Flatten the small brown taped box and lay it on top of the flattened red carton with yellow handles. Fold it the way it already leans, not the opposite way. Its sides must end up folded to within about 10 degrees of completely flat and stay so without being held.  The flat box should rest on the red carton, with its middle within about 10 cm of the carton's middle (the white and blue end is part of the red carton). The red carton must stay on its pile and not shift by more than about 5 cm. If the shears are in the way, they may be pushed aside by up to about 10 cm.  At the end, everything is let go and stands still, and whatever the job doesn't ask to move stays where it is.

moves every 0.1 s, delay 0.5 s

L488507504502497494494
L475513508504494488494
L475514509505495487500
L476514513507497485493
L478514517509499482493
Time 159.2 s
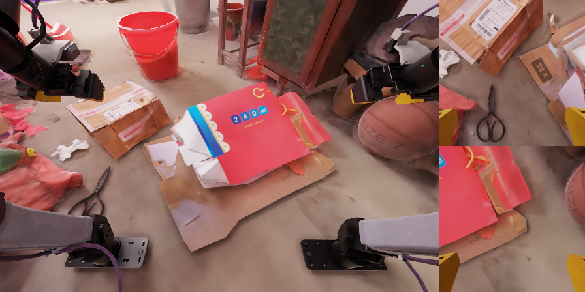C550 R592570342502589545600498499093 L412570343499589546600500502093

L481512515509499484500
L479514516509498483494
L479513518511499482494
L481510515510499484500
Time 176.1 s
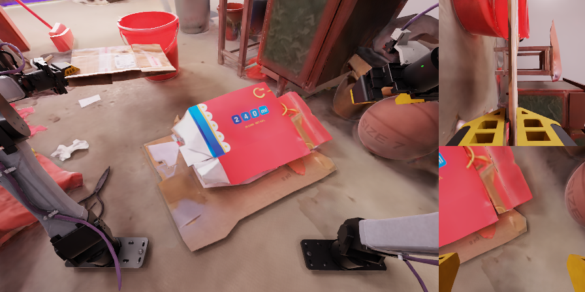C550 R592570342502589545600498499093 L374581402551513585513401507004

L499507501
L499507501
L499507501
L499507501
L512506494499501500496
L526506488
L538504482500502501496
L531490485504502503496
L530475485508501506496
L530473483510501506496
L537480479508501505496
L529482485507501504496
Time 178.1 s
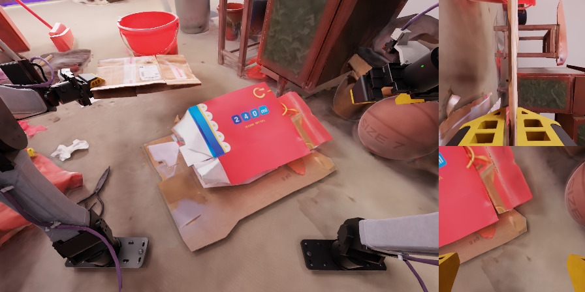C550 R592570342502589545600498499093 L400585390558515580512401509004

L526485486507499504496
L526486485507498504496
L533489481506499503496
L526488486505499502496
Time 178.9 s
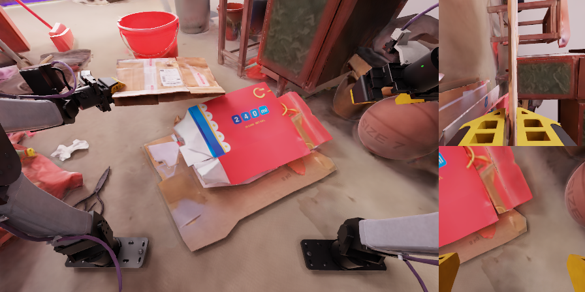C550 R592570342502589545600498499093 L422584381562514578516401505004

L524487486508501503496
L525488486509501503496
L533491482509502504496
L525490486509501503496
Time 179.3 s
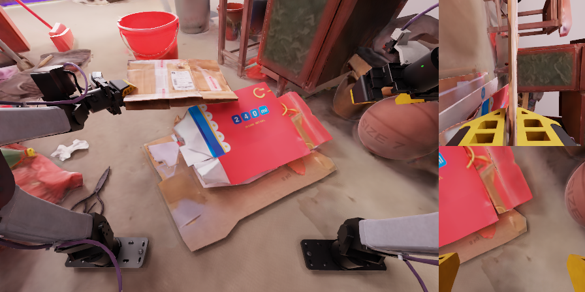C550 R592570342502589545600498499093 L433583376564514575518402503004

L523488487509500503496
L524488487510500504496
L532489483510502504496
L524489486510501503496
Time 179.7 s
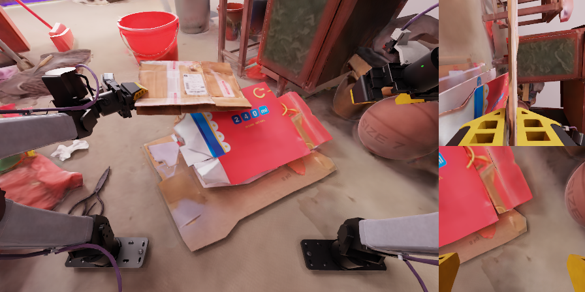C550 R592570342502589545600498499093 L446583370569514571520402499004

L521490487510500503496
L523491487511500504496
L531489484512501504496
L523488488511501503496
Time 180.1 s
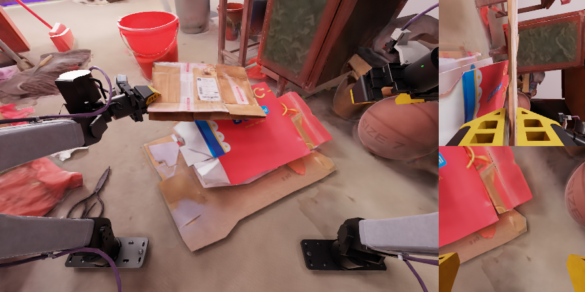C550 R592570342502589545600498499093 L455582366572513568521402496004

L520489489512500503496
L522491489512500503496
L524492488512500503496
L527499486512501503496
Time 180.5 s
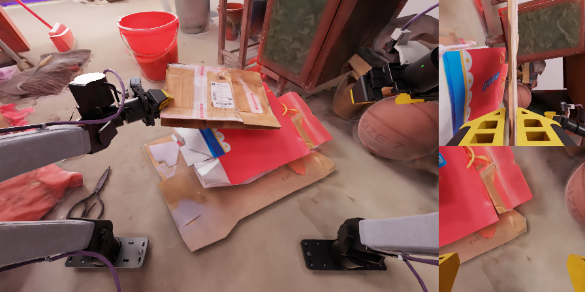C550 R592570342502589545600498499093 L465583361576513563523403493004

L523506489512498503496
L516515494511496503496
L510517499510494503496
L504517504509493502496
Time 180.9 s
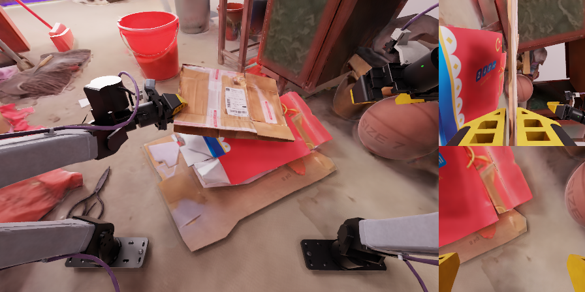C550 R592570342502589545600498499093 L476583356580514558526404488004

L499505506510494501496
L499500506510495500496
L499497505511495500496
L500501503509496500496
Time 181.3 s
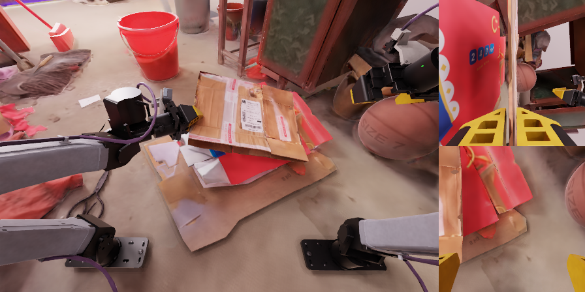C550 R592570342502589545600498499093 L486591349582517554529406484004

L500503502508496500496
L499501504508496500496
L499499504508497499496
L499498504508497499496
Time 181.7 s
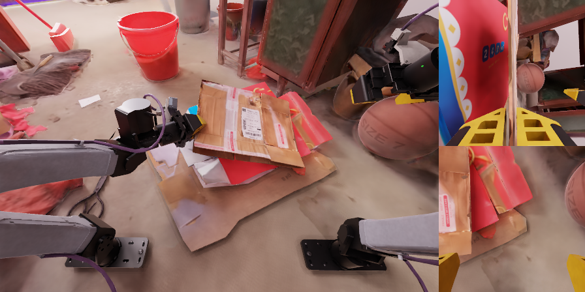C550 R592570342502589545600498499093 L487595350581518556532407484004

L499499503508497499496
L498498502508497500496
L497496502507497500496
L497495503507497500496
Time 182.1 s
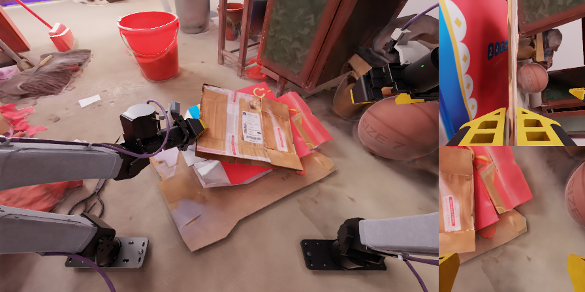C550 R592570342502589545600498499093 L488599349580519557534407484004

L497495503506497500496
L496495503506497500496
L496495503506497500496
L496496503505497499496
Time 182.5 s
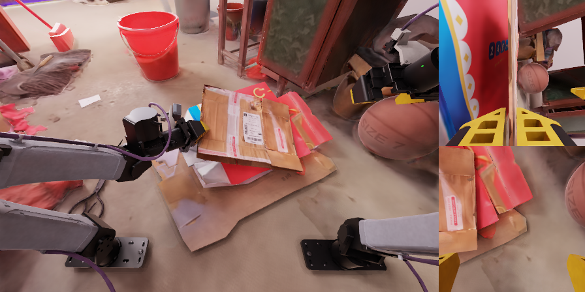C550 R592570342502589545600498499093 L489601349580518557534407483004

L497496503504498499496
L499496502503499499496
L500497501
hold
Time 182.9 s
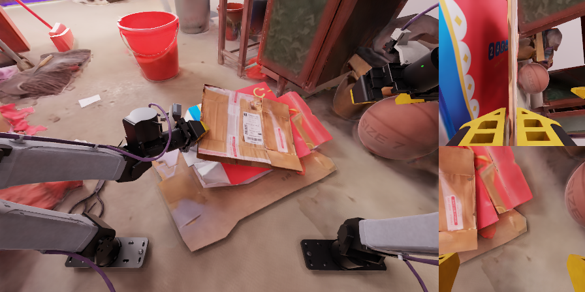C550 R592570342502589545600498499093 L489600349580518558534408481004

hold
hold
hold
hold
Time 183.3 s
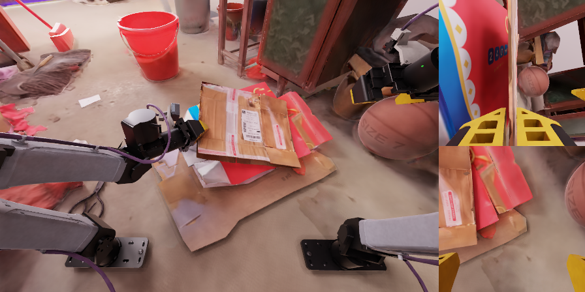C550 R592570342502589545600498499093 L488600350578515560534409478004

hold
L500501500499500500514
L500501500499500500511
L500507502495497506515
L500513503491494512506
L499518505488491517510
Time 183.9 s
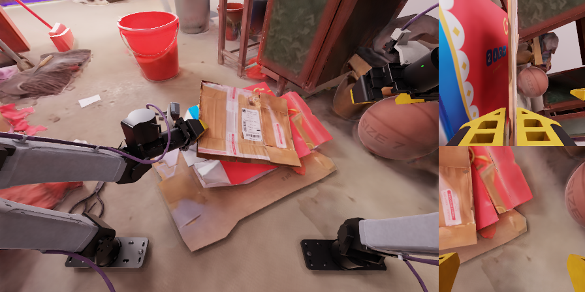C550 R592570342502589545600498499093 L488599350578514560534409478004

L499514506488490520506
L496513506487489521509
L493517505486488523506
L484516496488490519500
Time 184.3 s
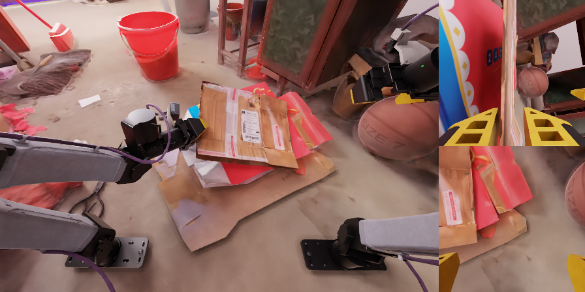C550 R592570342502589545600498499093 L488601350578517561536409480019

L475513489491493514500
L467507482494495510500
L464500478497497506500
L462485476496498505515
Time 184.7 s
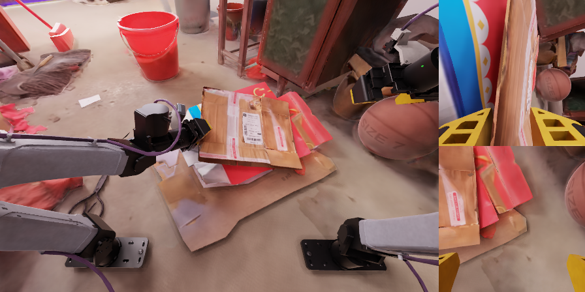C550 R592570342502589545600498499093 L490605352569535563551414493030

L462471475495499505515
L466458474495500505520
L469449473494502505513
L479467478494503505507
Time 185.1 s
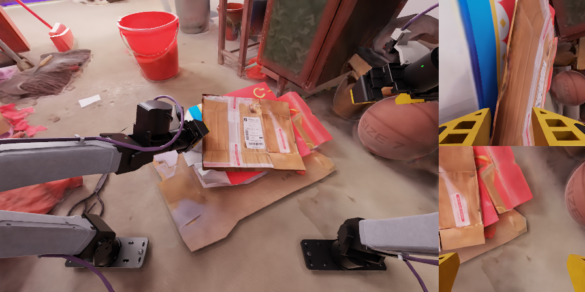C550 R592570342502589545600498499093 L485606349561545565559419500032

L487492481492503505500
L494513484490503505500
L496513488491503504500
L497507491494502503500
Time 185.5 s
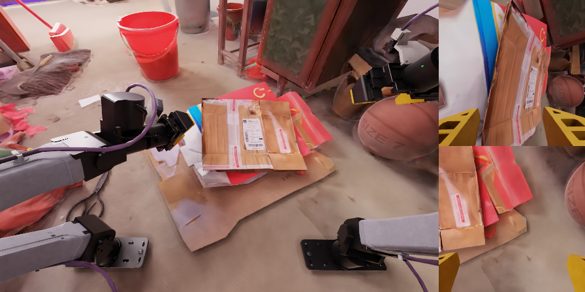C550 R592570342502589545600498499093 L474593344558544569560420501055

L497504492495502503500
L498502494497501502500
L498498496
L499497498
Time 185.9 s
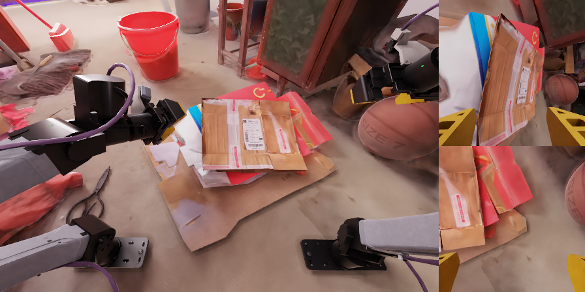C550 R592570342502589545600498499093 L471586341558546567561421502059

L499496499
L500496500
L500496500
L500497501
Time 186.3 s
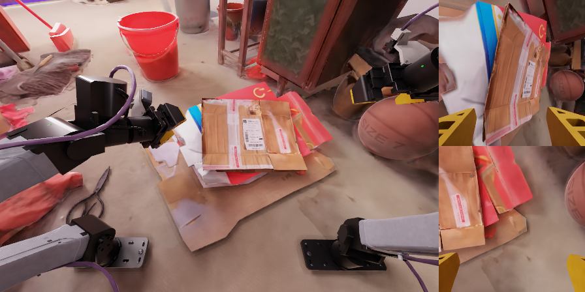C550 R592570342502589545600498499093 L470589339558551564563423505059

hold
hold
hold
hold
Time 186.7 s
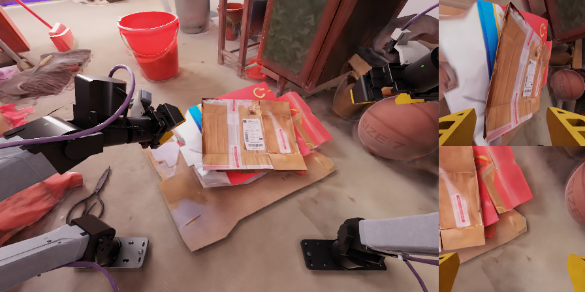C550 R592570342502589545600498499093 L470588339558551564563423504059

hold
hold
hold
hold
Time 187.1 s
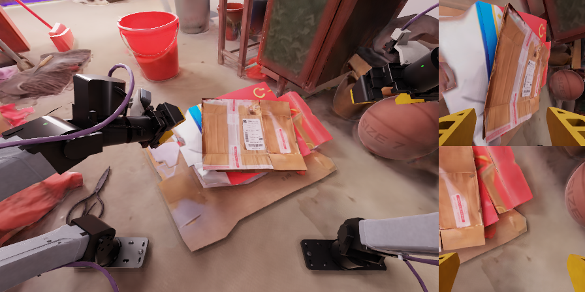C550 R592570342502589545600498499093 L470588339558551564563422504059

hold
hold
hold
hold
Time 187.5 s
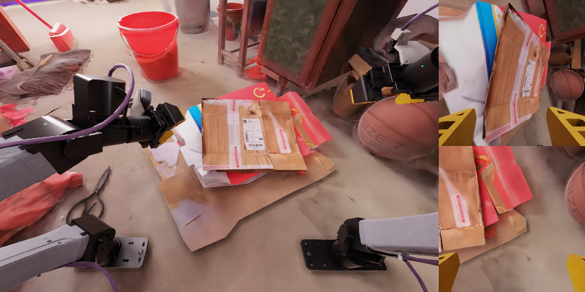C550 R592570342502589545600498499093 L470588339558551564563422504059

hold
hold
hold
hold
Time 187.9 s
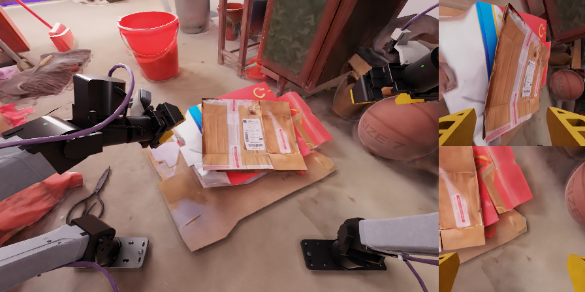C550 R592570342502589545600498499093 L470588339558551564563422504059

done
